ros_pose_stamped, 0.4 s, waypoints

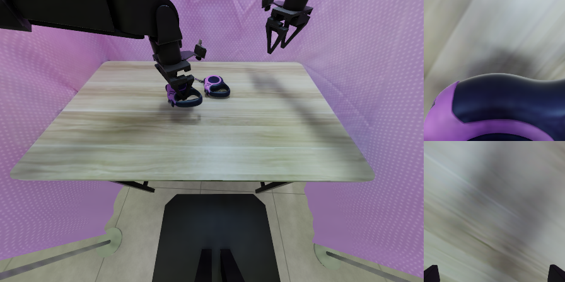R 701 -202 139, 0 0 -100, 58 -81 0, 67. L 557 131 76, -2 1 -100, -83 -56 1, 76. Base. Camera 219 23 327, 50 0 -87, 0 -100 0
right_pose: {position: {x: 0.7014, y: -0.2022, z: 0.1388}, orientation: {x: -0.952, y: -0.306, z: 0.000, w: 0.001}}
right_gripper: {position: 0.0674}
left_pose: {position: {x: 0.5569, y: 0.1311, z: 0.0757}, orientation: {x: -0.884, y: 0.467, z: 0.013, w: 0.002}}
left_gripper: {position: 0.0761}
base: {forward: 0.0000, left: 0.0000, turn_left: 0.000}

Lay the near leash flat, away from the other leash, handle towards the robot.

right_pose: {position: {x: 0.7013, y: -0.2024, z: 0.1387}, orientation: {x: -0.952, y: -0.306, z: 0.000, w: 0.001}}
right_gripper: {position: 0.0675}
left_pose: {position: {x: 0.6156, y: 0.2474, z: 0.0835}, orientation: {x: -0.766, y: 0.642, z: 0.011, w: 0.007}}
left_gripper: {position: 0.0358}
